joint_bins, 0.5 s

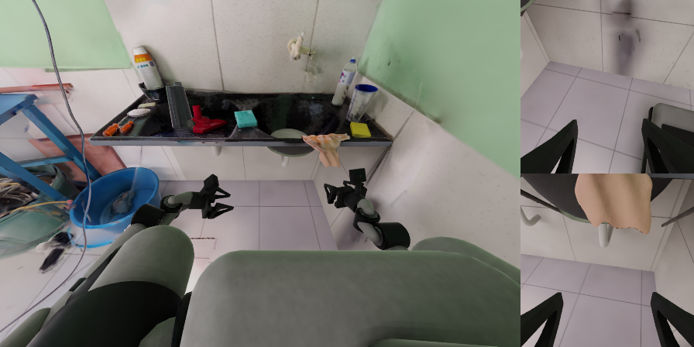R joints 42 29 18 -147 21 30 -11, 461 -236 -55, 92 18 -34, 19 -98 0, 78. L joints 34 57 21 -132 24 8 -62, 400 167 -83, 27 -84 -46, -95 -31 0, 56. Torso joints 500. Base. Camera 63 59 427, 69 -1 -73, 0 -100 1

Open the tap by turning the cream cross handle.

128 128 128 128 128 128 128 221 128 128 128 128 128 128 128 157 156 128 128 128
